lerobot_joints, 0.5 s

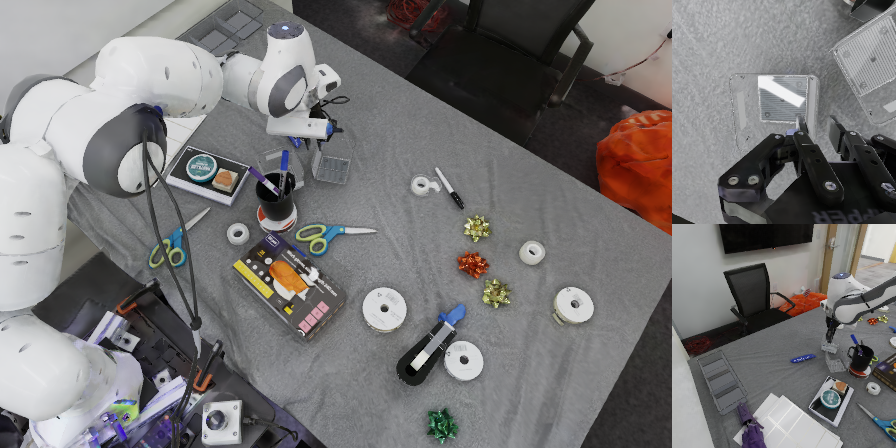R joints 11 42 -5 -92 -5 136 -18, 701 56 101, 5 -12 -99, -45 89 -13, 28. Camera 193 -443 1052, 35 29 -89, 64 -77 0
{"j1.pos": 10.7, "j2.pos": 42.2, "j3.pos": -5.2, "j4.pos": -91.8, "j5.pos": -5.0, "j6.pos": 136.2, "j7.pos": -18.0, "grip.pos": 32}

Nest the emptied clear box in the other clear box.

{"j1.pos": 10.8, "j2.pos": 43.1, "j3.pos": -5.3, "j4.pos": -93.4, "j5.pos": -5.5, "j6.pos": 139.2, "j7.pos": -18.8, "grip.pos": 32}
